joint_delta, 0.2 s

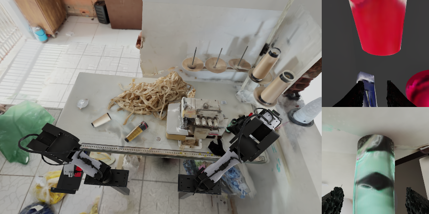R joints -47 112 79 -59 -35 87, 310 -416 59, 39 42 -82, -71 70 2, 64. L joints 70 100 33 -25 10 -111, 99 413 -69, 15 -10 -98, 0 100 -10, 26. Camera -138 -25 926, 53 1 -85, 7 -100 3

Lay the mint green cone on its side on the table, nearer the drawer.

R500500500500500500460 L498513485519498494501
